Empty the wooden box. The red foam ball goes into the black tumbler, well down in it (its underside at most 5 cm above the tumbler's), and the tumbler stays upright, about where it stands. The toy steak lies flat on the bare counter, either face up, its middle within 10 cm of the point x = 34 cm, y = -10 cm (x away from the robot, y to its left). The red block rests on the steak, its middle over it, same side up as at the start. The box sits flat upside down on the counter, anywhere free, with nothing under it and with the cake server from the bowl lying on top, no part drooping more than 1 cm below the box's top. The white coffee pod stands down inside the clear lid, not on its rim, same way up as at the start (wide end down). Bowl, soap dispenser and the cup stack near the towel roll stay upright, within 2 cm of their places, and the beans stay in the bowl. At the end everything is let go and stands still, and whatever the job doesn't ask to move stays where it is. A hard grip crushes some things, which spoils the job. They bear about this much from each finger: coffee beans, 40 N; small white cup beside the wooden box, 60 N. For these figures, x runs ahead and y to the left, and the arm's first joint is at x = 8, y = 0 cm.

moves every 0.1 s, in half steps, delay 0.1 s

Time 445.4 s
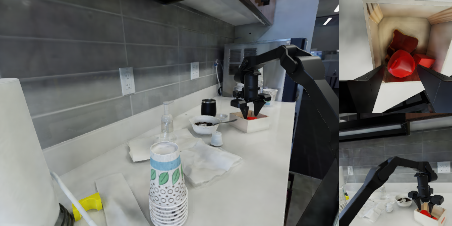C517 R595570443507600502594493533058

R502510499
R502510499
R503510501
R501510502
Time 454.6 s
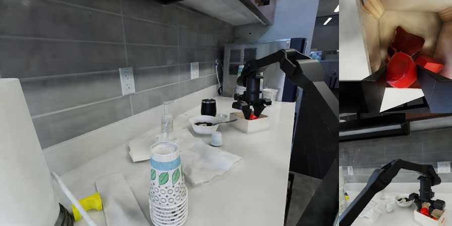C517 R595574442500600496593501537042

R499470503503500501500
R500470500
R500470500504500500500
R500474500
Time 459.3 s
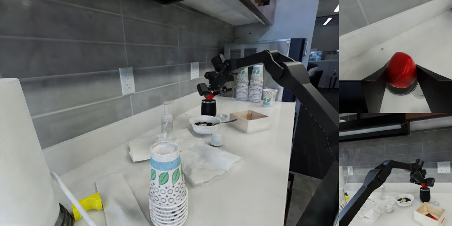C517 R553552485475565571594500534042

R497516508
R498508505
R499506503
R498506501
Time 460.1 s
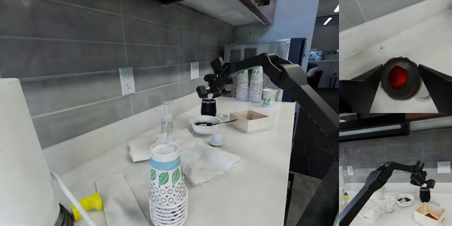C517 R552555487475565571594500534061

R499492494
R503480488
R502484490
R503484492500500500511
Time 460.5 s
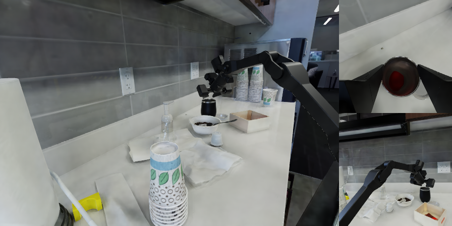C517 R553553486475565572594500534060

R504484489497500499511
R503486492
R501494497
hold
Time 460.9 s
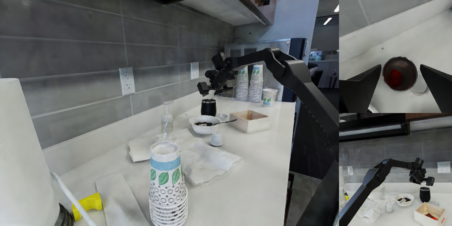C517 R553550484475566571594500534070

hold
R505504497498502501500
R523510492490510502500
R546518480478520506500
R567520468469530510500
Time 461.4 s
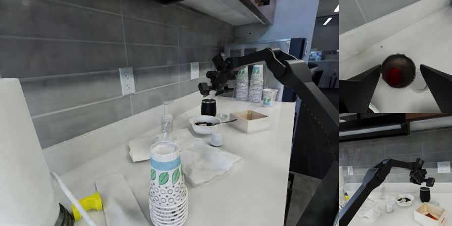C517 R556552483477569569596502530070

R581522455462540513500
R588524443458546513500
R592520432455550512500
R591514426456552510500
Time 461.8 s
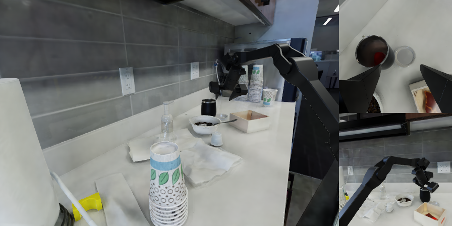C517 R572555473489584553599514499070

R585508422460552508500
R575502425465548505500
R561500433469540504500
R546498447477532502500
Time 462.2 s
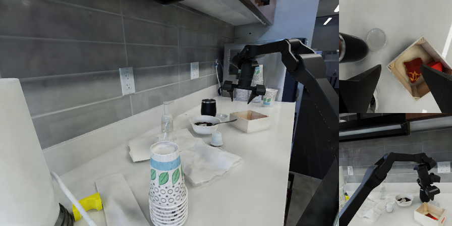C517 R588556458500595530591512461070

R527496467487520502500
R509498487496508500500
hold
hold
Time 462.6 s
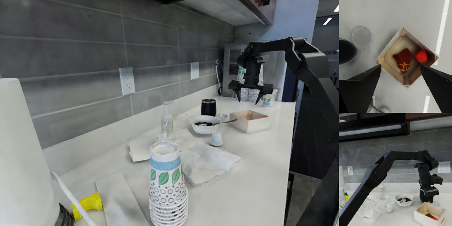C517 R593555452503597522586509449070

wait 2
R501506502500496500500
R502520504496484497500
R501540506493470494500
R502556510491458495500
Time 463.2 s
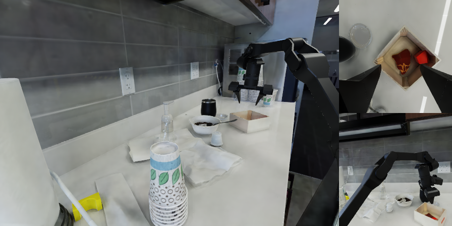C517 R593557453503598521589507455070

R502566510491450495500
R505572506490446494500
R504572505491446495500
R504562505492452497500
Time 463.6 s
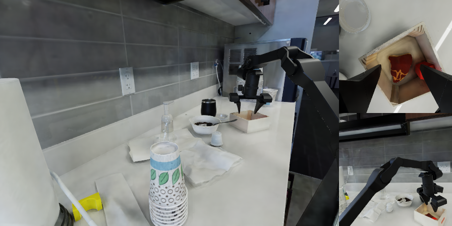C517 R594570454499599515599503488070

R504550503495462498500
R503530501497476499500
R502512499498490501500
hold
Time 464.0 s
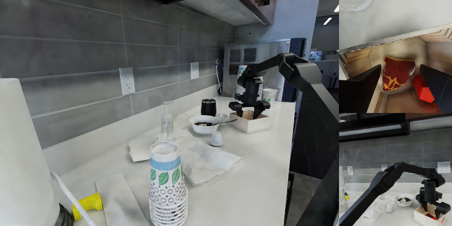C517 R595579454497599511599502511070

hold
hold
hold
R498512501
R499524503
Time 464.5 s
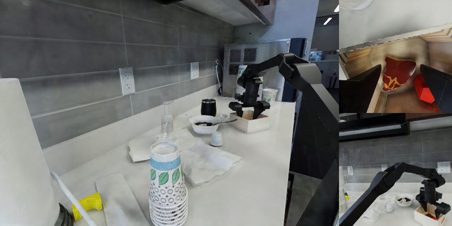C517 R595579454496599511599503512070

R498524501
R498514501
R500506500
R499506498500500500495
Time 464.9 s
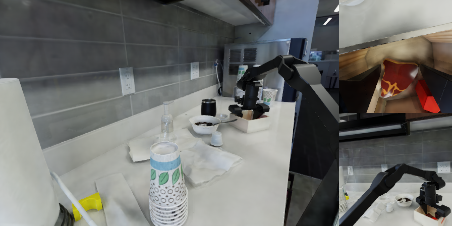C517 R595583455496599511599503512070

R499504498500500500495
R500498500502500499490
R498498501502500499490
R498500501500500500490
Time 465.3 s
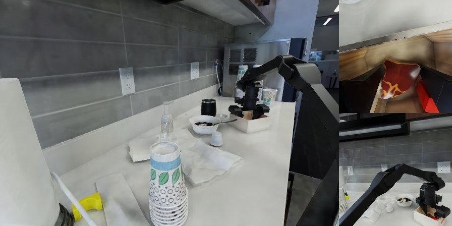C517 R595584454496599511599503512062

R500500500500500500490
R502498499500502500490
R500500500500500500495
R498500501500500500495
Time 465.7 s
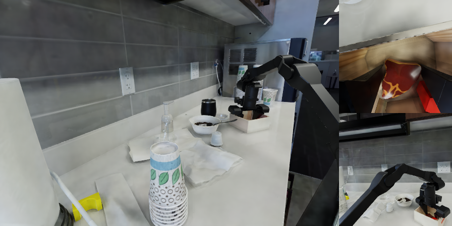C517 R595583454496599511599503512060

R500488500500500500495
R502476499502500499505
R499470498
R500470500
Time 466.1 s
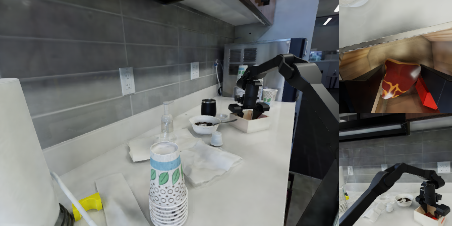C517 R595581454496599511599503511060

R502472499503500501500
R501470497
R498470496
R499470498503500501500
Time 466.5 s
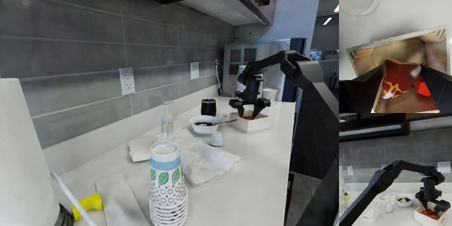C517 R595576454496599513599503511060

R499470498
R499470498
R500478500502500499500
R499480498
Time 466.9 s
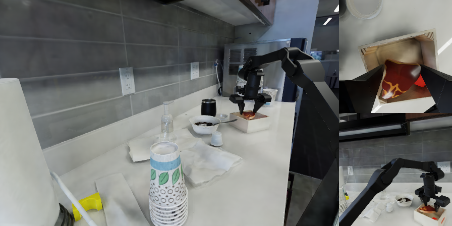C517 R595569454496599514599503511060

R501474497503500501500
R501468497
R500476500
R500490500
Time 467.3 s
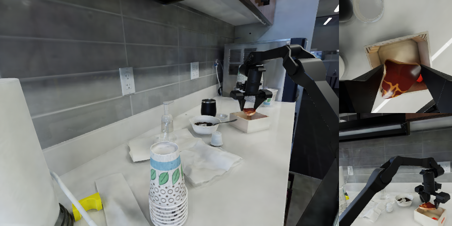C517 R595564454496599516599502511060

hold
hold
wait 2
R498500496
R496500491500498500500
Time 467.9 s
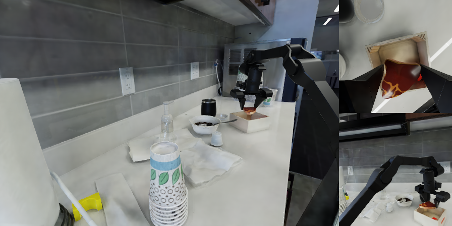C517 R595563454496599516599503511060

R491498482499494498500
R489494472499490498500
R486496460499488498500
R486498451498486501500
